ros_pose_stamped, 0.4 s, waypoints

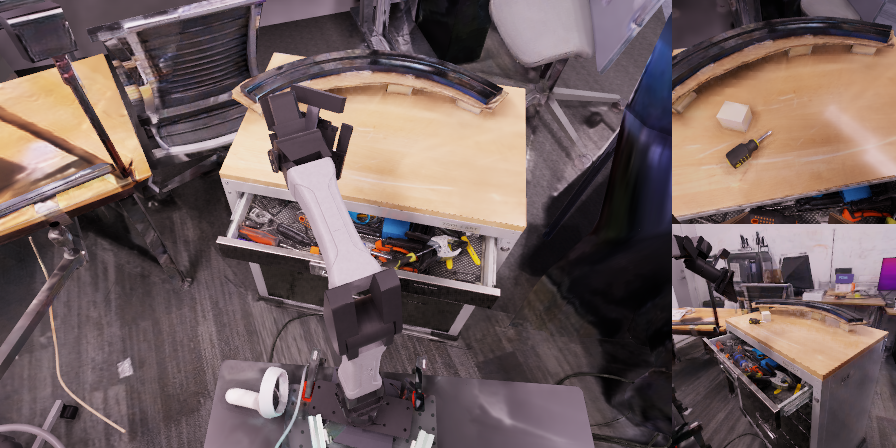R 378 164 157, 79 -13 -60, -16 -99 1, 67. Camera -200 5 854, 53 12 -84, 22 -97 0
pose: {position: {x: 0.3781, y: 0.1644, z: 0.1571}, orientation: {x: 0.891, y: -0.072, z: 0.447, w: 0.039}}
gripper: {position: 0.0665}

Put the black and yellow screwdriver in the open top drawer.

pose: {position: {x: 0.4490, y: 0.2812, z: 0.0699}, orientation: {x: 0.827, y: -0.231, z: 0.497, w: 0.128}}
gripper: {position: 0.0596}
